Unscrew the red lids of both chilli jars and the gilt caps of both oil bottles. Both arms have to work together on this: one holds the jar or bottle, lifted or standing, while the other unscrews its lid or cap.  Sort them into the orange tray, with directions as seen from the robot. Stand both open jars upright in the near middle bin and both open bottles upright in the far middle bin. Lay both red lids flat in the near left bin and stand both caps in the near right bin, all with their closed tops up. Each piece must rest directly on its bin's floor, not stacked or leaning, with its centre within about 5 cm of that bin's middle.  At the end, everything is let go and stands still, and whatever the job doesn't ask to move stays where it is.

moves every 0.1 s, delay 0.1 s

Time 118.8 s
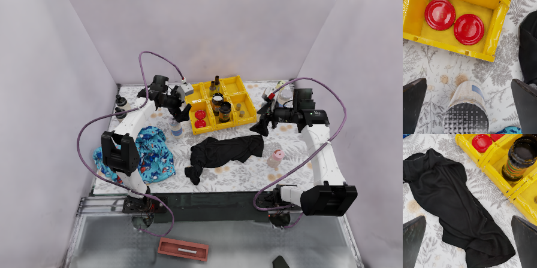C559 R546668371419544540545501589090 L474689400566565538551498414090

L506488519507499491500
L505492517506500494500
L503495515505501496500
L502496514505501497500
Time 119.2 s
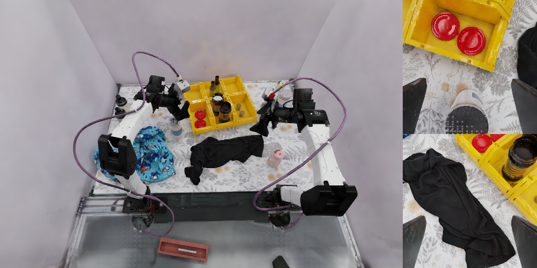C559 R546668371419544540545501589090 L475687401569560540552497415090

L501497513504501497500
L500499511503500498500
L500501508
L501502505
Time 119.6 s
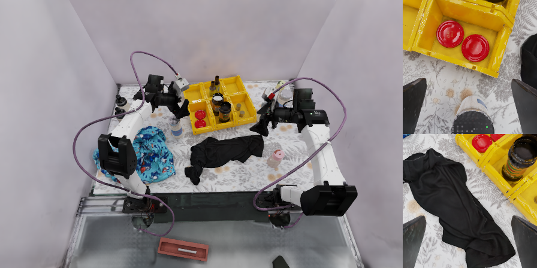C559 R546668371419544540545501589090 L475686404571557542551499414090

L501502502
hold
hold
hold
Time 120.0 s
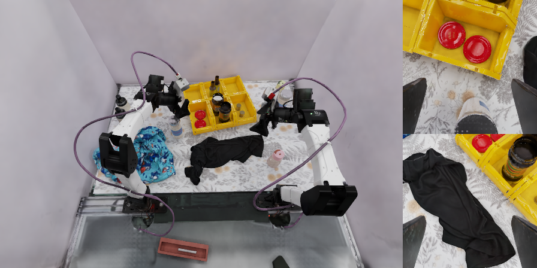C559 R546668371419544540545501589090 L475686405571557542551499414090

hold
hold
hold
hold
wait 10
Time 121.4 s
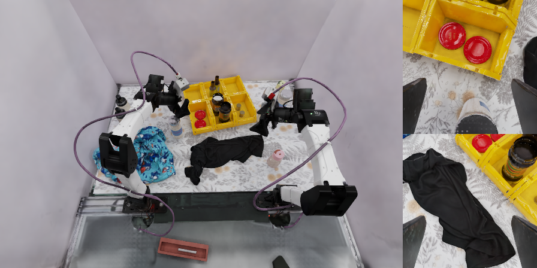C559 R546668371419544540545501589090 L475686405571557542551499414090

hold
hold
hold
hold
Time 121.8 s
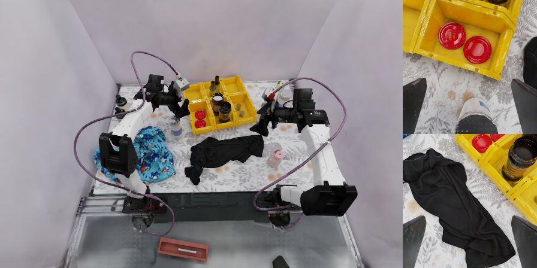C559 R546668371419544540545501589090 L475686405571557542551499414090

done
